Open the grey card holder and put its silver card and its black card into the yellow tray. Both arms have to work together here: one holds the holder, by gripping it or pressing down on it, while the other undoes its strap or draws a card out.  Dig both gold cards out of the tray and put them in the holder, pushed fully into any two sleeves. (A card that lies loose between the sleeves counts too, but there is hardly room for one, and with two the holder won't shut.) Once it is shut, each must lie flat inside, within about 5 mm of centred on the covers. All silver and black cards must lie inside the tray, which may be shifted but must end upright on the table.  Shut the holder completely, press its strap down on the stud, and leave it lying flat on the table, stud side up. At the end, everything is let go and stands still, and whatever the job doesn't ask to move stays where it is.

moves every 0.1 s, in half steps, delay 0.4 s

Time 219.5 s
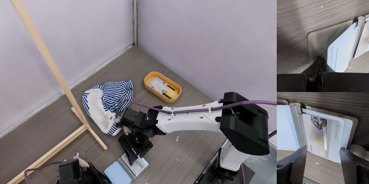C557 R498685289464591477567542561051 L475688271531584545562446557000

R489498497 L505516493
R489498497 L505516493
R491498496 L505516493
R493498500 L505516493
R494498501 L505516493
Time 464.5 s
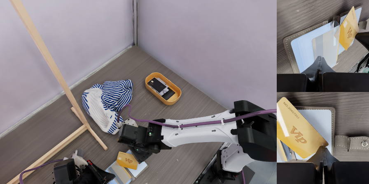C557 R501685290471595510575517564000 L477684275542574553556433549000

R506500474481490495500 L498514489491498505500
R503500468481490495500 L498514489491498505500
R507502468481490495500 L498514489491498505500
R514502469482492492500 L498514489491498505500
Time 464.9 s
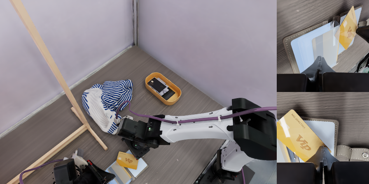C557 R498685293466594506573523564000 L477684275542574553556433549000

R520502470483492491500 L498514489491498505500
R522502471482492489500 L498514489491498505500
R524502470482492489500 L498514489491498505500
R525502472484492488500 L498514489491498505500
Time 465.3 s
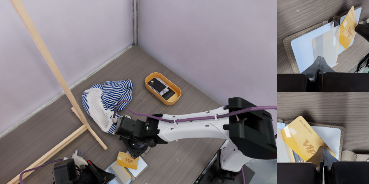C557 R495685293464593505572525564000 L477684275542574553556433549000

R527502471484492488500 L498514489491498505500
R526502473487494489500 L498514489491498505500
R526504478489496488500 L498514489491498505500
R525504483492498491500 L498514489491498505500
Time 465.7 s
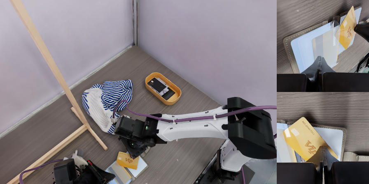C557 R494685293463593503572526565000 L477684275542574553556433549000

R519504489495498491500 L498514489491498505500
R511504496 L498514489491498505500
R506502499 L498514489491498505500
L498514489491498505500
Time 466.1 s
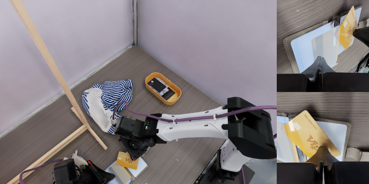C557 R496685290466594498571528565000 L477684275542574553556433549000

L498514489491498505500
R498500504 L498514489491498505500
R498500504 L498514489491498505500
R497500502 L498514489491498505500
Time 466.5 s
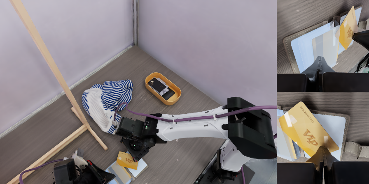C557 R498685289468595496571527565000 L477684275542574553556433549000

R497500502 L498514489491498505500
L498514489491498505500
L498514489491498505500
R497500502 L498514489491498505500
L498514489491498505500
L498514489491498505500
L498514489491498505500
L498514489491498505500
R497492502 L498514489491498505500
R497486502 L498514489491498505500
R497480502 L498514489491498505500
R500476500 L498514489491498505500
R506474499 L498514489491498505500
R511472498 L498514489491498505500
R511476498 L498514489491498505500
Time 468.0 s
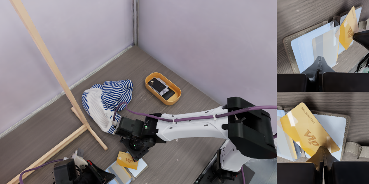C557 R497685289468595496571527565000 L477684275542574553556433549000

R511480498 L499514491491498505500
R510482497 L498514489491498505500
R508484498 L498514489491498505500
R506484499 L498514489491498505500
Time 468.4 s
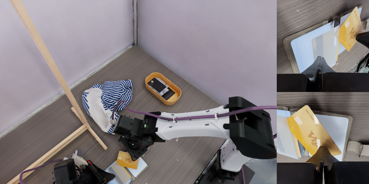C557 R496683289468595496571527565000 L477684275542574553556433549000

R506482499 L499512491491498505500
R504484500 L499514491491498505500
R503486501 L498514489491498505500
R501492502 L498514489491498505500
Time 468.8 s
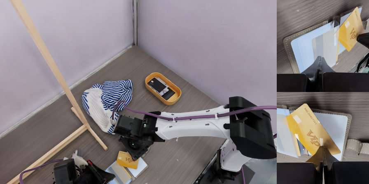C557 R497683289469595496571526565000 L477684275542574553556433549000

L498514489491498505500
L498514489491498505500
L498514489491498505500
L499514491491498505500
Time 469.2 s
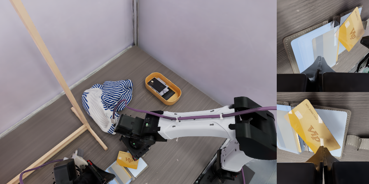C557 R498680289468595496571527565000 L477684275542574553556433549000

R499502498506486494514 L498514489491498505500
R500500496509472488512 L499512491491498505500
R500500493514460480522 L499512491491498505500
R507512489515452473511 L498514489491498505500
R521524484516448468521 L498514489491498505500
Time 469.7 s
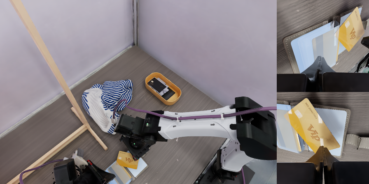C557 R498680289468595496571526565001 L477684275542574553556433549000

R529526486517448465513 L499512491491498505500
R528522488518448464521 L498514489491498505500
R525518490518448464512 L499512491491498505500
R524518493518448464521 L498514489491498505500
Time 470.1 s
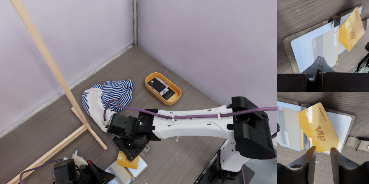C557 R495677290472596498561520577025 L477684275542574553556433549000

R528520493518448464513 L498514489491498505500
R530526496515460470516 L499512491491498505500
R531530498509472476508 L499512491491498505500
R528530500506484483506 L498512489491498505500
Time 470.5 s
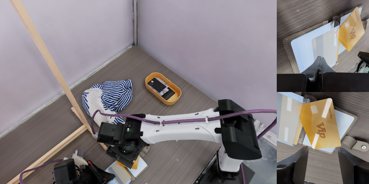C557 R495677288483599501542506591048 L477684275542574553556433549000

R523528500503492485500 L498514489491498505500
R521526497502494487500 L498512489491498505500
R521526497501496486500 L498514489491498505500
R520526495499498487500 L499514491491498505500
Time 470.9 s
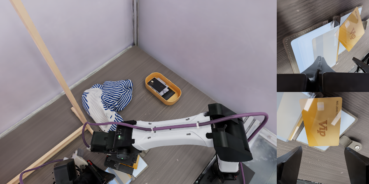C557 R496678287491599506524496597066 L477684275542574553556433549000

R520526495499498487500 L498514489491498505500
R518524494500498488500 L498514489491498505500
R516516495499498491500 L499514491491498505500
R511510496 L498514489491498505500
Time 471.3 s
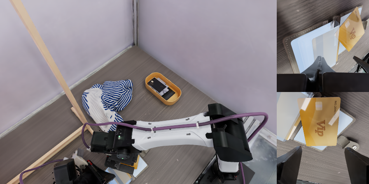C557 R496678288491599507523495597066 L477684275542574553556433549000

R509504499 L498512489491498505500
R504502500 L498512489491498505500
L498514489491498505500
L499514491491498505500
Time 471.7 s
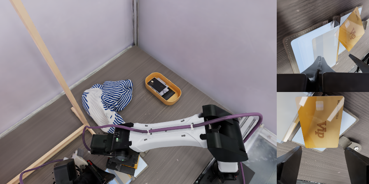C557 R498681287495600506522495597066 L477684275542574553556433549000

L498514489491498505500
L498514489491498505500
R500504500 L498514489491498505500
R499508498 L499514491491498505500
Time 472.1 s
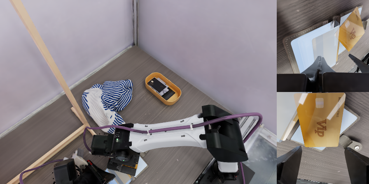C557 R499681287497600506521494598066 L477684275542574553556433549000

R499512498 L498514489491498505500
R496514498 L498514489491498505500
R494516497 L499512491491498505500
R491514496 L498514489491498505500
R488510495 L498512489491498505500
R486506496 L499512491491498505500
R487504498 L499514491491498505500
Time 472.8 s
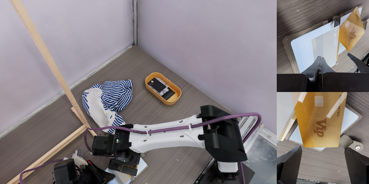C557 R500683287499600506521494598066 L477684275542574553556433549000

R487502498 L498514489491498505500
R487502498 L498514489491498505500
R490500499 L498514489491498505500
R493500500 L499512491491498505500
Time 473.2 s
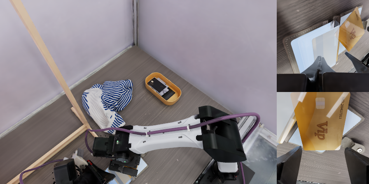C557 R500684287499600506521494598066 L477684275542574553556433549000

R495498499 L498512489491498505500
L498514489491498505500
L498514489491498505500
L499512491493498504500
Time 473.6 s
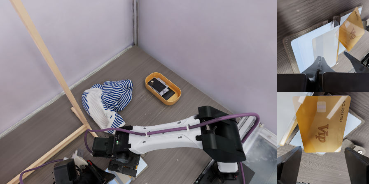C557 R499684286497600506521494598066 L477684275542574553556433549000

R500498500500500500494 L499514491491498505500
R500498500500500500494 L498512489491498505500
R500498500500500500489 L498514489491498505500
R498498501500500500489 L498514489491498505500
R500498500500500500489 L499512491491498505500
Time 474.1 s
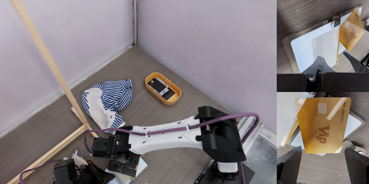C557 R499684286497600506521494598065 L477684275542574553556433549000

R498498501500500500492 L499514491491498505500
R498498501500500500493 L498514489491498505500
R500498500500500500494 L498512489491498505500
R498498501500500500504 L498514489491498505500
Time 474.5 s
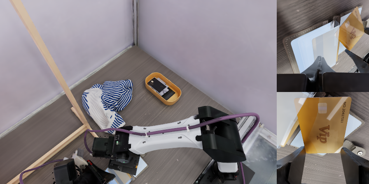C557 R499684286497600506521494598054 L477684275542574553556433549000

R498498501 L499512491491498505500
R500498500 L498514489491498505500
R498498501 L498514489491498505500
R500498500 L498512489491498505500
L498514489491498505500
L498514489491498505500
L498512489491498505500
L499512491491498505500
R499500498500504500500 L499512491491498505500
R498500497500508500500 L498512489493498504500
R499500494500512500500 L499512491493498504500
R498500492501514502500 L498514489491498505500
R498500492501514502500 L498514489491498505500
R496500493501514502500 L498514489491498505500
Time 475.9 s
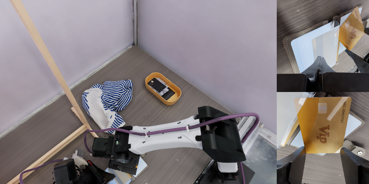C557 R499684286497600506522494597053 L477684275542574553556433549000

R496500493501514502500 L499512491491498505500
R494500494501514502500 L499514491491498505500
R494500494501514502500 L498512489491498505500
R494500494501514502500 L498514489491498505500
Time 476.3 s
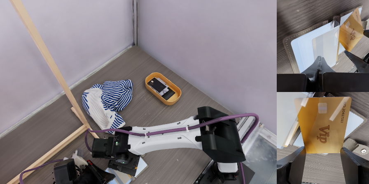C557 R499684285498600506527494596053 L477684275542574553556433549000

R494500494501516502500 L498514489491498505500
R492500493501516502500 L498514489491498505500
R492500493501516502500 L498512489491498505500
R492502493502516503500 L498514489491498505500
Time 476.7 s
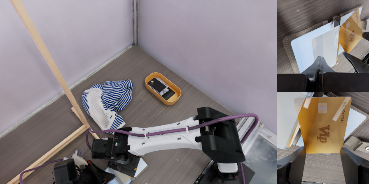C557 R499684284499600506533494594053 L477684275542574553556433549000

R490502494502514503500 L499512491493498504500
R490502494502514503500 L499512491491498505500
R491502496502510503500 L498512489491498505500
R492502498502508503500 L497512490491498505500
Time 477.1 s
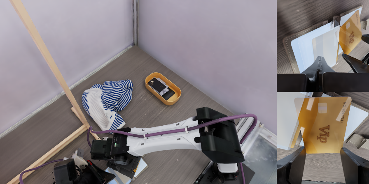C557 R499684283500600506539494592053 L477684275542574553556433549000

R493502500 L499514491491498505500
R491502501 L499512491491498505500
R492502502 L498514489491498505500
R492502502 L498514489491498505500
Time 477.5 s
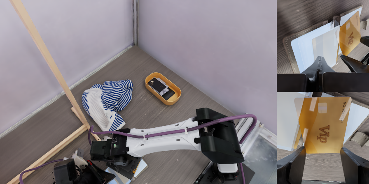C557 R499684282500600507544494589053 L477684275542574553556433549000

R492502502 L498514489491498505500
R494502501 L498514489491498505500
R497502502 L499512491491498505500
R497502502 L499512491491498505500
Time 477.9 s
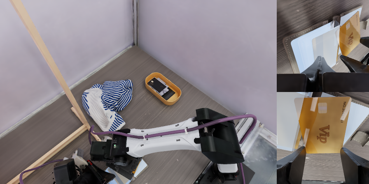C557 R498684282500600507545494589053 L477684275542574553556433549000

R497502502 L498514489491498505500
L498514489491498505500
L499512491491498505500
L499514491491498505500
L498514489491498505500
L498514489491498505500
L499512491491498505500
R500500500500500500514 L498514489491498505500
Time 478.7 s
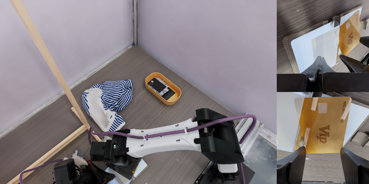C557 R498684282500600508546494589053 L477684275542574553556433549000

R500500500500500500509 L499512491491498505500
R500500500499500498507 L499512491491498505500
R506498499 L498514489491498505500
R509498499 L499512491491498505500
R511498498 L498514489491498505500
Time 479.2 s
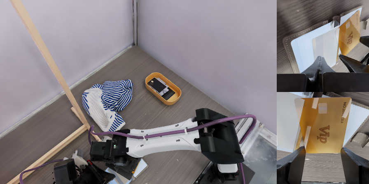C557 R497684282498600508546494589064 L477684275542574553556433549000

R511498498 L498514489491498505500
R511498498 L498512489491498505500
R506498499 L499512491493498504500
R504500500 L499512491493498504500
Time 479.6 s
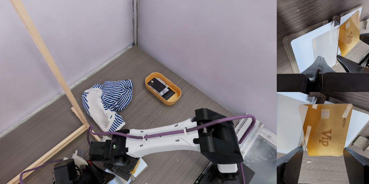C557 R496684283497600508546494589062 L477684275542574553556433549000

L499514491491498505500
L498514489491498505500
L498512489491498505500
L499512491491498505500
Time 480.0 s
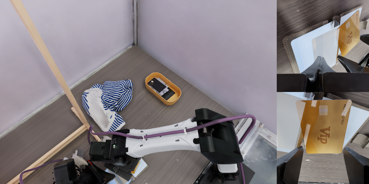C557 R497684282499600508546493589062 L477684275542574553556433549000

L498514489491498505500
R501492497 L498512489491498505500
R501482497 L498514489491498505500
R500474500 L498514489491498505500
R498466501 L497512490491498505500
R498472501 L499512491493498504500
R500478500 L498512489491498505500
R502484499 L498514489491498505500
